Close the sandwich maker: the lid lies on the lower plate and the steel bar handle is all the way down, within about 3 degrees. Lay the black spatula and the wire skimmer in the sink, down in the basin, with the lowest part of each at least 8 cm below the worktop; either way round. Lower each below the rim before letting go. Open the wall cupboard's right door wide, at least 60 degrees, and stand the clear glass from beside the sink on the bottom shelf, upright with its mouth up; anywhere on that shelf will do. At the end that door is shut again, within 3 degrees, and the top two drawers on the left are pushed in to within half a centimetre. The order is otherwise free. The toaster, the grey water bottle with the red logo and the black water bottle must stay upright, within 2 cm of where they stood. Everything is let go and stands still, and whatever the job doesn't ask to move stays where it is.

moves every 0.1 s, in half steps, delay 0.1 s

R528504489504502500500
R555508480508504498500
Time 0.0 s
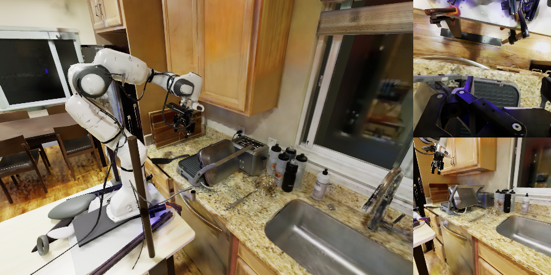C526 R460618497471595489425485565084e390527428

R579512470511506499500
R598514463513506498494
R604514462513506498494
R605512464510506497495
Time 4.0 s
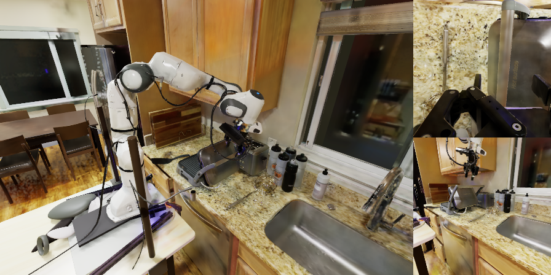C526 R530628471477594526438465570066e432528450

hold
R488524512497500499484
R478550524497500499484
R471568532496500497487
R474578533
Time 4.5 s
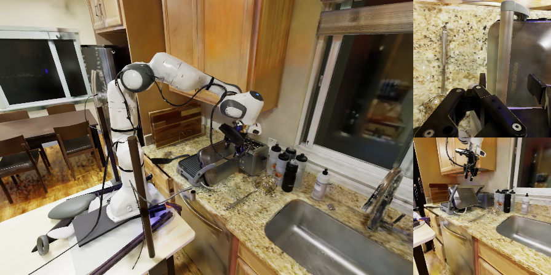C526 R529630472476594525438465570052e432528450

R477576529
R484562521
R487548515
R492532511
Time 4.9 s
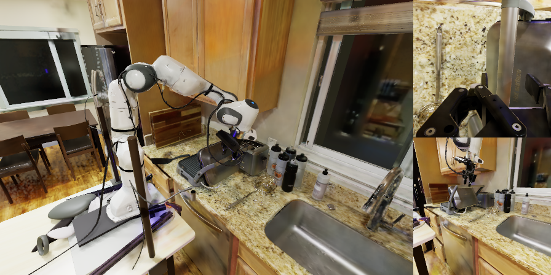C526 R526640475475594524438465570051e433528452

R495522509501502493500
R497514508501500493460
R499510507502500495460
R499508507500500496460
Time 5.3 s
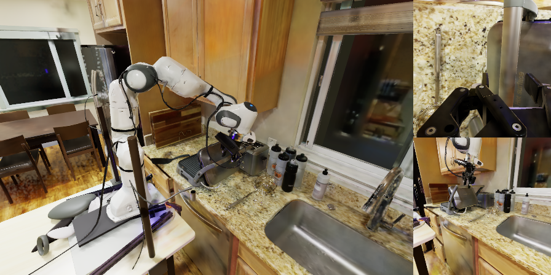C526 R525643476476594525438465570044e433528452

R499508507500500496460
R499508507500500496469
R498506505500500496477
R498506505500500496479
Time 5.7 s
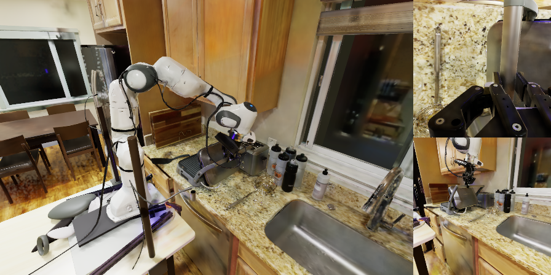C526 R525643476476594525438465570021e433528452

R498506505500500496479
R498506505498500496479
R498506505
R498506505
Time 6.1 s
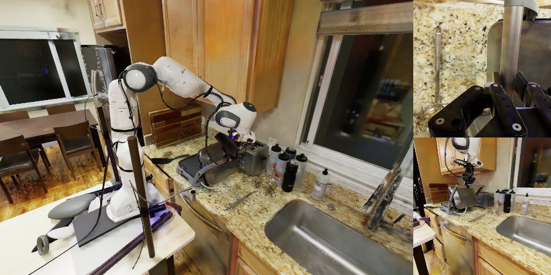C526 R525643476477594525438466570021e432528452

R498506505
R498506505
R490496516496500495490
R479484526495500494490
R459464549488500490490
R440444572484500486490
R423436589484500486490
R413434601486502485490
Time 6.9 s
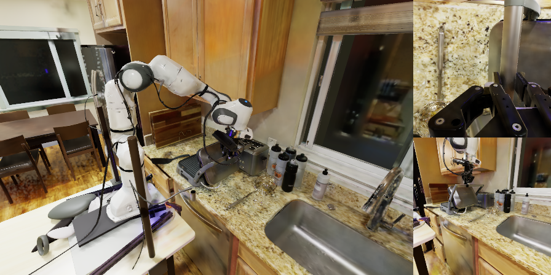C526 R523640478481596519436473572021e427527450

R408436608488502486490
R419452593493502490490
R421464593493502490490
R423474589492502488490
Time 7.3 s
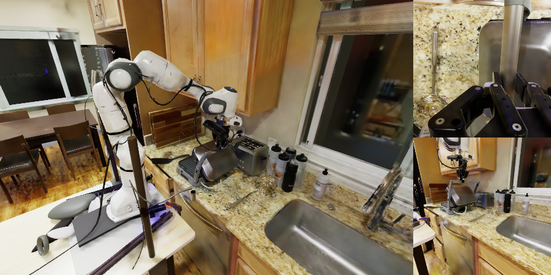C526 R514632489487598512434482573020e416524444

R422480590489502487490
R432486578490502489490
R430494579490502489490
R432502576488502488490
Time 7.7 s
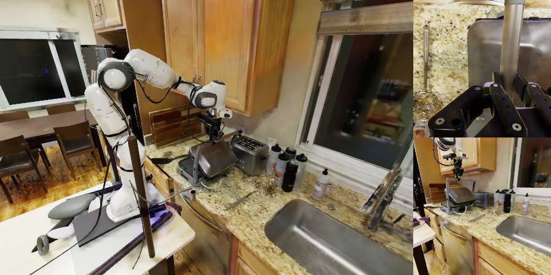C526 R505628499492599508433489574021e409524442

R431506576487502486490
R443508561488502488490
R447514560487502486490
R450520556486502485490
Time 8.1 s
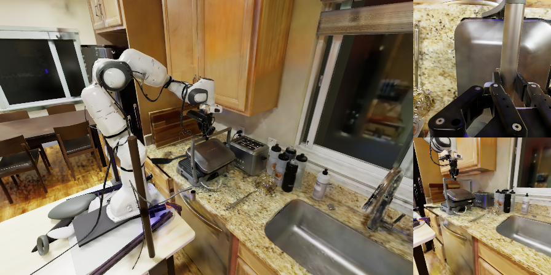C526 R495627511496600503433495574020e405524441

R448522557483504484490
R458520545487504486490
R459526544487504486490
R460530542484502486490
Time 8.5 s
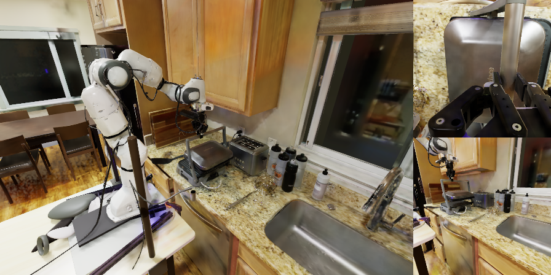C526 R486629521502600498433503574021e404524443

R456534546481502485490
R465530537485502487490
R465536537483504488490
R468538536482504486490
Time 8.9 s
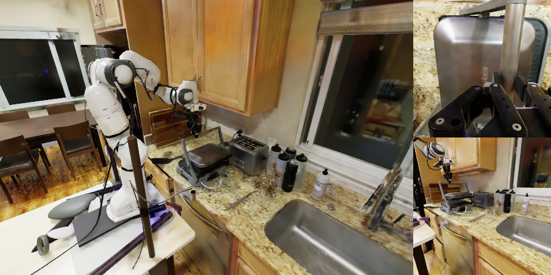C526 R478634530508599493433511573021e405524447

R465542537480504486490
R474536528482504486490
R474540528480504487490
R476544528480504487490
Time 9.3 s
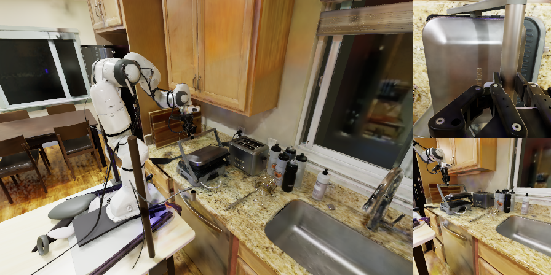C526 R471641537513598488433518572020e407524453

R473550531480504486490
R480542523482504486490
R480548523482504486490
R480554523480504486490
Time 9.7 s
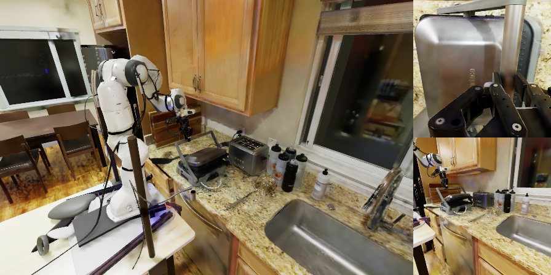C526 R465649544518597482434526571020e412525461

R480556523480504486490
R483552520482504486490
R489544514483506488490
R495534507483506488490
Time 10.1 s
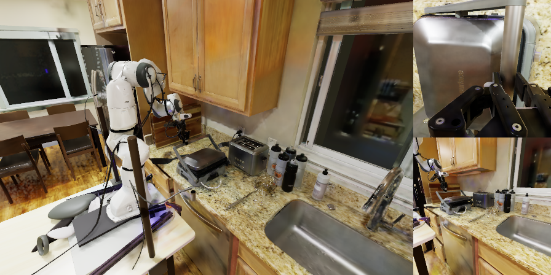C526 R460658549522595477436532570021e417528469

R499524503485504487490
R504512498485504487490
R506504495486504489490
R510496493488504490490
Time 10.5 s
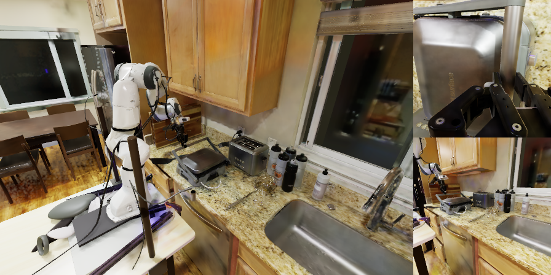C526 R458665551524594474437535569020e421531476

R508502494490502489490
R505508497490502489490
R504514498490502489490
R503518501491502491490
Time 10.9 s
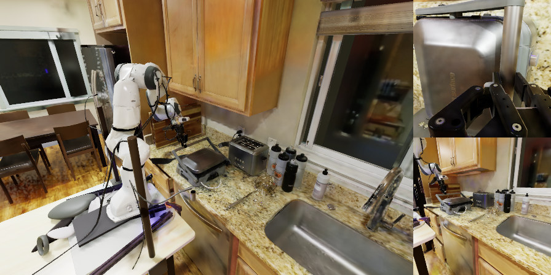C526 R458665551525593472438537569020e421531477

R503518501492502493490
R503518501492502493490
R503518501493502495490
R503518501493502495490
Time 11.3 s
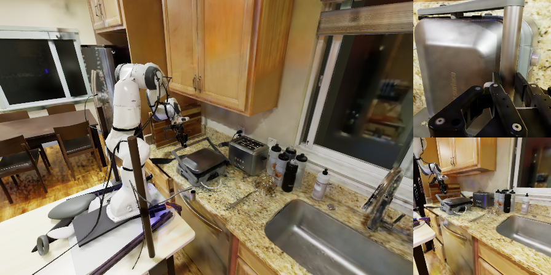C526 R458665551526592471438539569020e421532477

R503518501493502495490
R503518501493502495490
R503518501493502495490
R503518501493502495490
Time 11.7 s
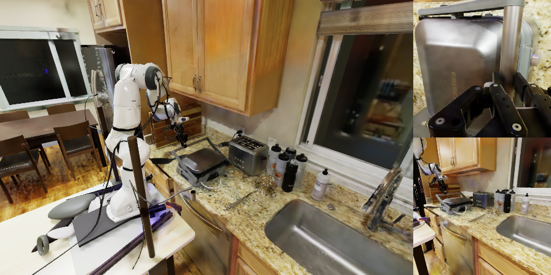C526 R458665551526592471439539568020e421532477

R503518501494502496490
R503518501494502496526
R503518501496502495526
R503518501496502495526
